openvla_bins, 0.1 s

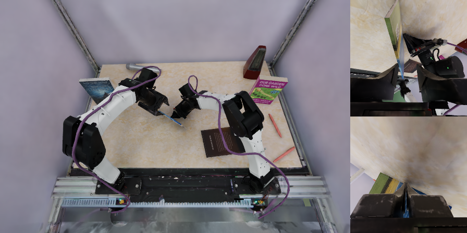R -9 -3 976, -45 25 86, 65 75 13, 0. L -57 -39 831, 26 18 95, 52 -85 2, 47. Camera 863, -4 -48 -87

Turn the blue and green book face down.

129 127 128 128 128 128 0 128 128 128 128 128 128 130
